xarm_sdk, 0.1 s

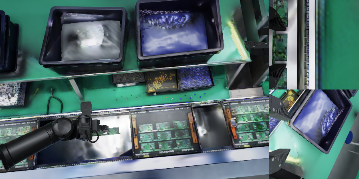R 522 -368 525, 62 30 -72, 54 -83 12, 68. L 356 231 12, 0 2 -100, 0 -100 -2, 77. Camera 217 40 997, 34 -3 -94, -10 -100 0
right.set_servo_cartesian([522.0, -367.8, 525.3, 170.8, -42.8, 39.3])
right.set_gripper_position(535)
left.set_servo_cartesian([355.6, 230.9, 12.3, -179.0, 0.2, 0.1])
left.set_gripper_position(610)

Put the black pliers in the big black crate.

right.set_servo_cartesian([522.2, -367.6, 525.5, 170.8, -43.0, 39.2])
right.set_gripper_position(537)
left.set_servo_cartesian([356.5, 231.8, 28.6, -179.0, 0.0, 0.0])
left.set_gripper_position(615)
